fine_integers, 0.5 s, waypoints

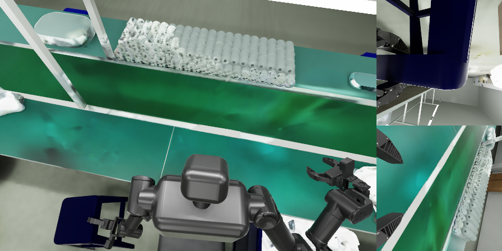R 263 -548 226, 71 39 -59, 50 -87 2, 94. L -56 640 -246, 14 97 -19, -4 20 98, 52. Camera -132 50 1244, 47 2 -88, 8 -100 2
26282,-54791,22564,-25347,-6943,-12934,9435,-5637,63972,-24644,876,23216,19032,5190

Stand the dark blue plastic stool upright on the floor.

26282,-54791,22564,-25347,-6943,-12934,9440,-4948,63613,-26638,746,23366,19143,937
